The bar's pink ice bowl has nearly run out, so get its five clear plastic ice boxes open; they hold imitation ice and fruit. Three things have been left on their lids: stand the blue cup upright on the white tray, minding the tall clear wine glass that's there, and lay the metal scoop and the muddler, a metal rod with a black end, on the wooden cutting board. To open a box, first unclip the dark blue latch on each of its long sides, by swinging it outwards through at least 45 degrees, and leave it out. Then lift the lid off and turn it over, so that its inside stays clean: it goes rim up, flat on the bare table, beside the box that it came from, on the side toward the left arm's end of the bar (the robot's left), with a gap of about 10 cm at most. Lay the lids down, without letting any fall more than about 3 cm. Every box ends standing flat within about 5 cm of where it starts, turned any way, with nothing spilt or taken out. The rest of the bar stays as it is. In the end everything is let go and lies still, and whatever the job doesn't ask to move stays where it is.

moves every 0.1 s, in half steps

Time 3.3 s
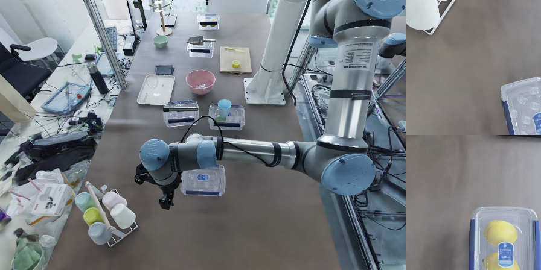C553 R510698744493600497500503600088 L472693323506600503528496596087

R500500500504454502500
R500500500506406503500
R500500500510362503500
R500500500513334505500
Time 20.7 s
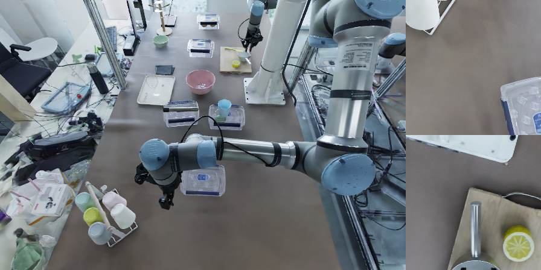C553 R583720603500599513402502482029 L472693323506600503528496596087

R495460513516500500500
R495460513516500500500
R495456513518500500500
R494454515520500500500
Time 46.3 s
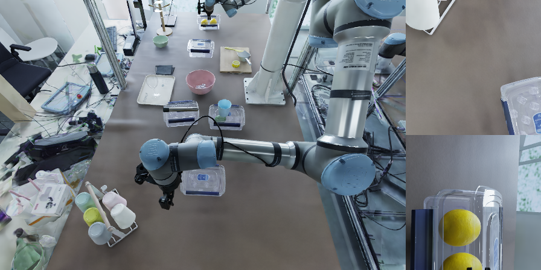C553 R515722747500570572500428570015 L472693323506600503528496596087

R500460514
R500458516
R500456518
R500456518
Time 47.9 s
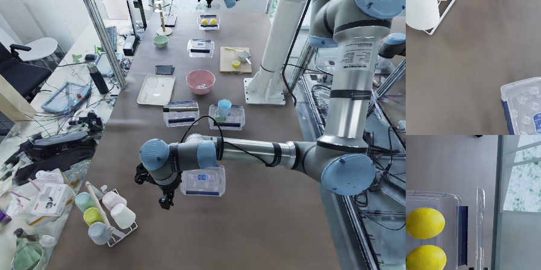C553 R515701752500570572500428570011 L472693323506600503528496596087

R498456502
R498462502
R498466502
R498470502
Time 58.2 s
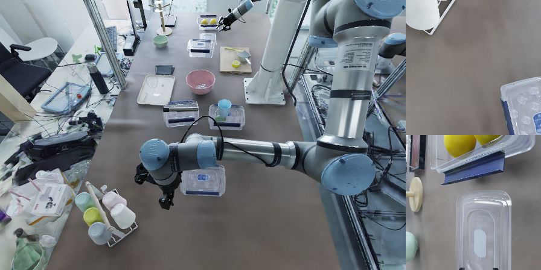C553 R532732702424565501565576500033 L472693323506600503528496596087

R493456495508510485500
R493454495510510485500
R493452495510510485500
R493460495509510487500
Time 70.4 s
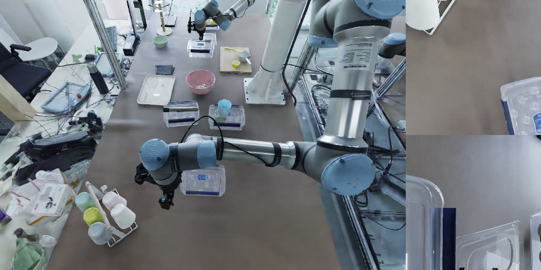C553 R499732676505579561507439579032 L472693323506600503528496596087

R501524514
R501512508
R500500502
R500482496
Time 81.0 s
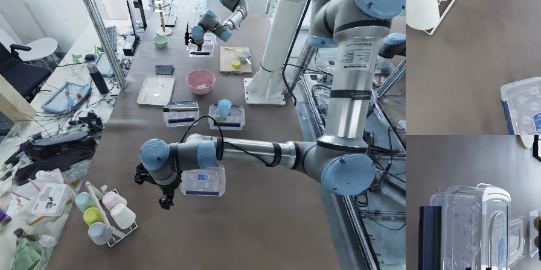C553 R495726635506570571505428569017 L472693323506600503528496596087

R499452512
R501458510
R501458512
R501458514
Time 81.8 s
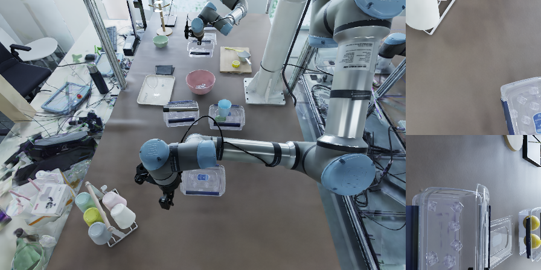C553 R495715639506570571505428570012 L472693323506600503528496596087

R502454516
R501452514
R501452512
R501450512
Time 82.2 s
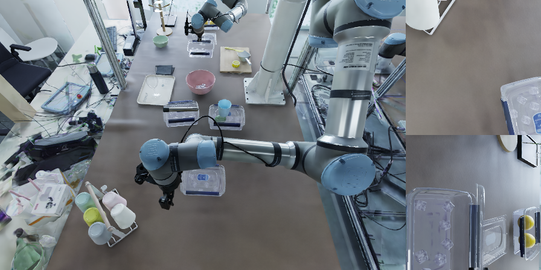C553 R496710640506570571505428570011 L472693323506600503528496596087

R499452512
R499452510
R499450506
R498450504
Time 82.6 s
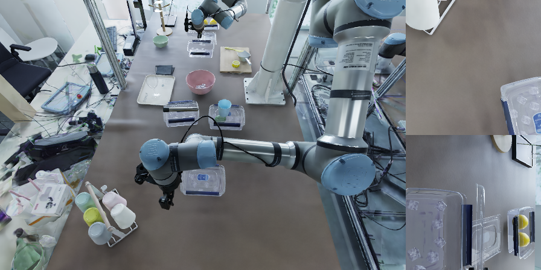C553 R496704642506570571505428569011 L472693323506600503528496596087

R498448502
R498454502
R498454502
R500454502
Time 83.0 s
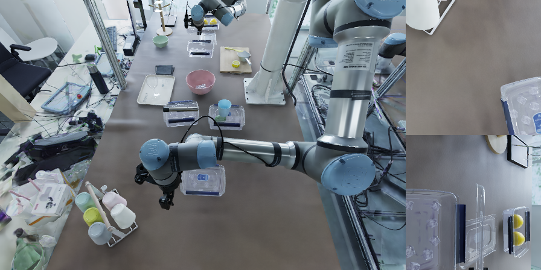C553 R496699642506570571505428569011 L472693323506600503528496596087

R500460502
R500464502
R498468500
R498474500
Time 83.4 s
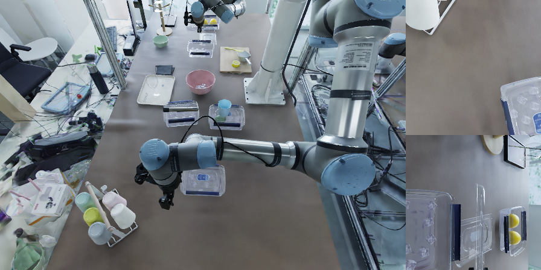C553 R496695642506570571505428569011 L472693323506600503528496596087

R498478500
R498484500
R500490500
R500494500
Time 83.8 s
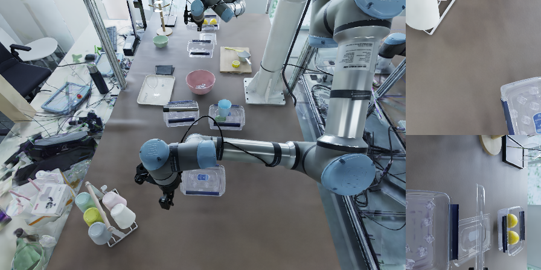C553 R496693642506570571505428569011 L472693323506600503528496596087

R500496500
hold
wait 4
R497498492501502508490
R497496486502504516490
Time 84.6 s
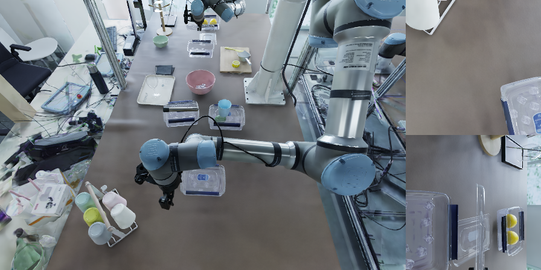C553 R496692642505570572506428569011 L472693323506600503528496596087

R495494474503508530490
R496492464504508540490
R495492456501510548490
R493492452500510552490
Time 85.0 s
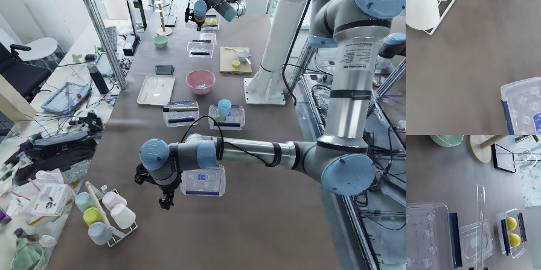C553 R495691639497569573519429568011 L472693323506600503528496596087

R493494450496510555490
R493494450496510555490
R493496450492512555490
R495498452490512555490
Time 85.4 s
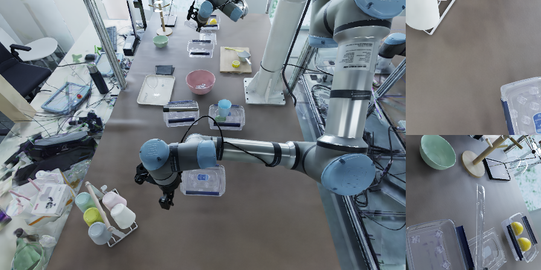C553 R494690633485568572538437568011 L472693323506600503528496596087

R495498452488512556490
R495500452486510554490
R495502450484510554490
R495502450482510554490
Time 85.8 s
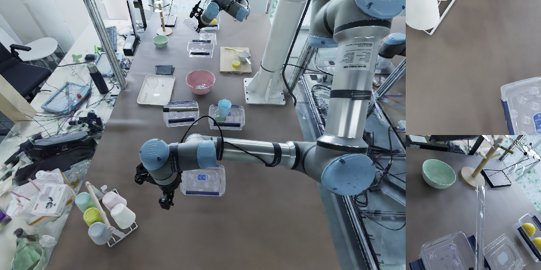C553 R493690627472567569554452569011 L472693323506600503528496596087

R495502450477510553490
R495502450475510553490
R495502450473510551490
R495502450471508549490
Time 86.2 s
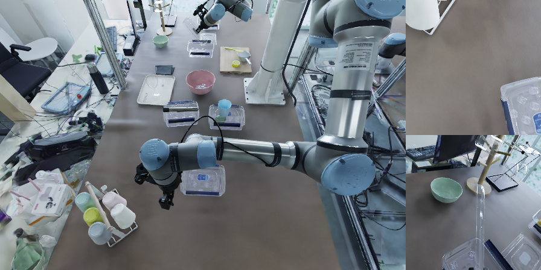C553 R492690621460566564566472570011 L472693323506600503528496596087

R495502450469508548490
R495502450467508548490
R495502450465508546490
R495502450461508544490
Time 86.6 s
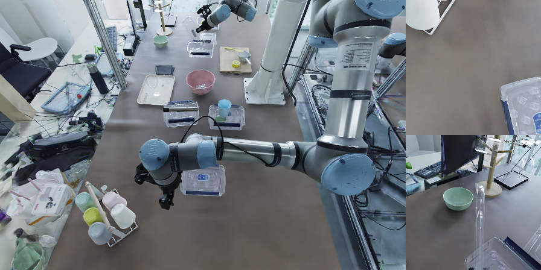C553 R491690615449565557572495570011 L472693323506600503528496596087

R495502450458508541490
R495502450456508539490
R495504450454508537490
R495504450453508535490
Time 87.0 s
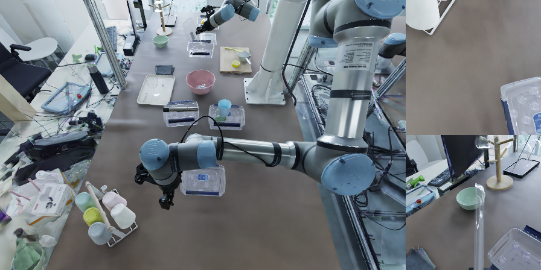C553 R490690609440565547573520566011 L472693323506600503528496596087

R497506450451510533490
R497508450451508529490
R497514452451508527490
R497518452450508525490
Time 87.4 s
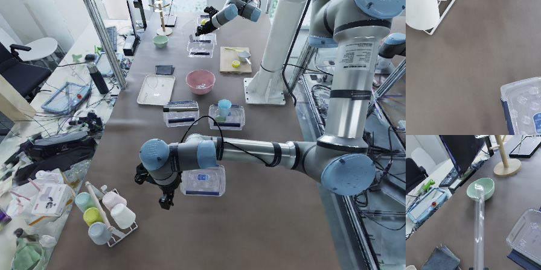C553 R489690604433565536571542557011 L472693323506600503528496596087

R497524456452508521490
R498530460454508519490
R498536464458506517490
R499540468457506515490
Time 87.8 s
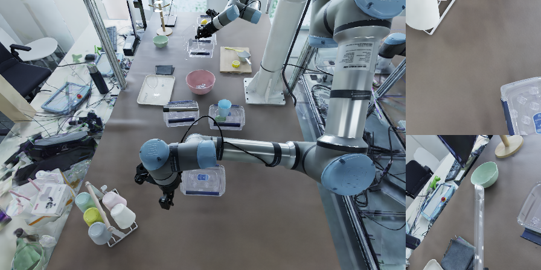C553 R488693598428564525568558545011 L472693323506600503528496596087

R499542472461506512490
R499544476463506510490
R500548480465506508490
R500550482466504506490
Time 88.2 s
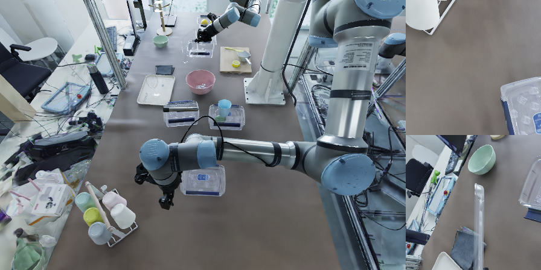C553 R488697596425564518566567534011 L472693323506600503528496596087

R500552484466504506490
R500550486468504505490
R501552488470504503490
R503552492472504503490
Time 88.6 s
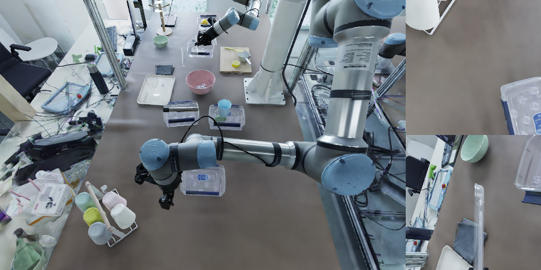C553 R487703593424564509564573522011 L472693323506600503528496596087

R503554492474504501490
R503552494476504501490
R504552496476504501490
R504554496478502500490
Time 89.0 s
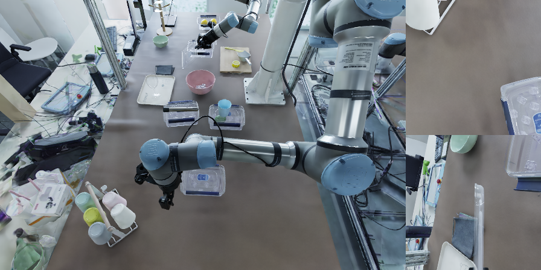C553 R487709593423564504564576513011 L472693323506600503528496596087

R504554496476502501490
R504554496478502500490
R504554498482502500490
R504554498488502499490
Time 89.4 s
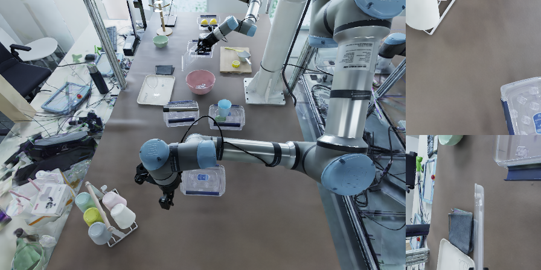C553 R487715592423564499564577505011 L472693323506600503528496596087

R504554500492502499490
R502552500
R502552500
R502552500
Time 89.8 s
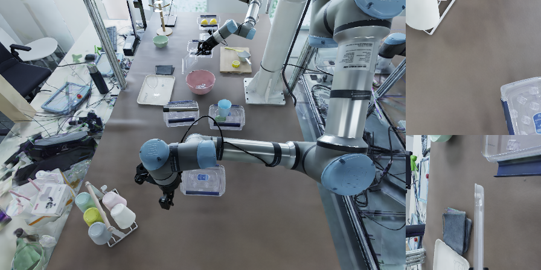C553 R487721592423564498564577503011 L472693323506600503528496596087

R504552500
R504552500
R506550499
R510550499
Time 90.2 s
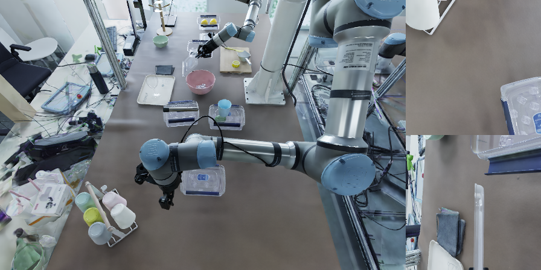C553 R487726592423564498564577503011 L472693323506600503528496596087

R514550500
R520550500
R524548501
R526546501
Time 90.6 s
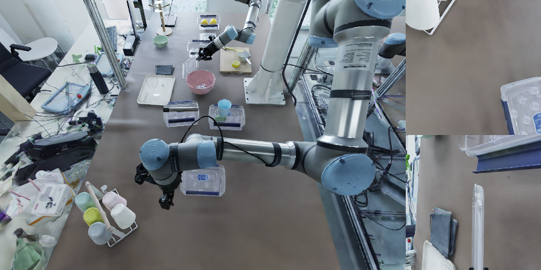C553 R489731592423564498564577503011 L472693323506600503528496596087

R524546501
R522548502
R520550502
R518552502
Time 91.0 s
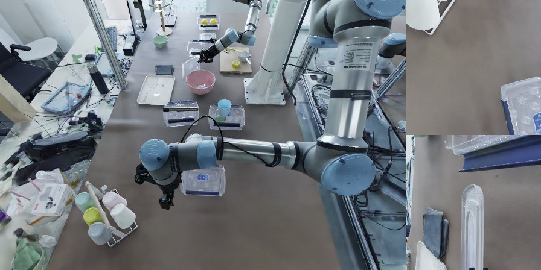C553 R491737592423564498564577503010 L472693323506600503528496596087

R516552500
R514552500
R512552501
R510552501
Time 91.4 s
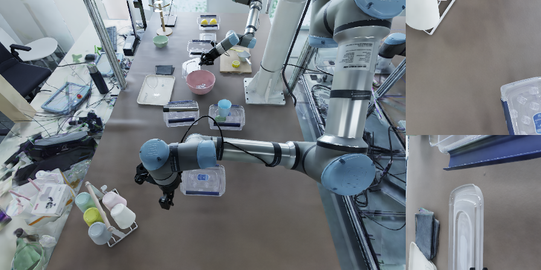C553 R493742592423564498564577503009 L472693323506600503528496596087

R510552501
R508546499
R508532499500500500525
R508518499500500498525
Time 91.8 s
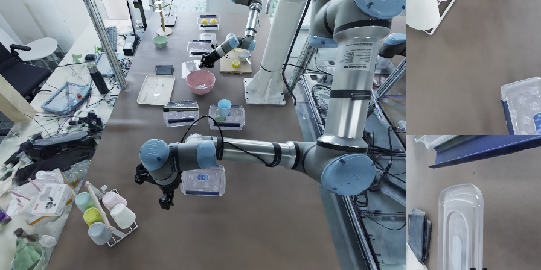C553 R493747592423564498564577503008 L472693323506600503528496596087

R510506501500500498525
R512500501500500498525
R522496502500500498512
R532492501
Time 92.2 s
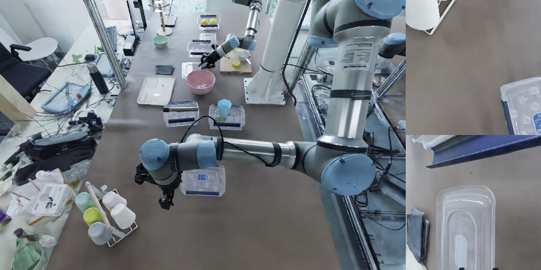C553 R494747592423564498564577502033 L472693323506600503528496596087

R530484501
R526474501
R522466502
R516466502
